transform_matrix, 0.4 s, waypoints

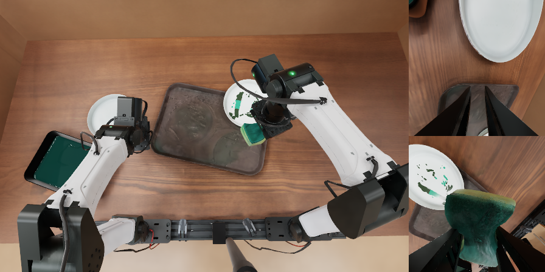R 288 -139 163, -2 0 -100, -91 -42 2, 46. L 314 244 75, 37 7 -92, 92 5 38, 24. Camera 61 32 794, 31 1 -95, -2 -100 -1
right matrix: 0.416 -0.909 -0.019 0.288 -0.909 -0.416 -0.003 -0.139 -0.005 0.019 -1.000 0.163; gripper: 0.046
left matrix: -0.074 0.925 0.374 0.314 0.996 0.051 0.072 0.244 0.048 0.378 -0.925 0.075; gripper: 0.024

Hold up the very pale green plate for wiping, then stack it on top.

right matrix: 0.416 -0.909 -0.018 0.289 -0.909 -0.416 -0.003 -0.139 -0.005 0.018 -1.000 0.163; gripper: 0.041
left matrix: 0.419 0.801 0.427 0.343 0.906 -0.400 -0.139 0.147 0.059 0.445 -0.894 0.089; gripper: 0.025
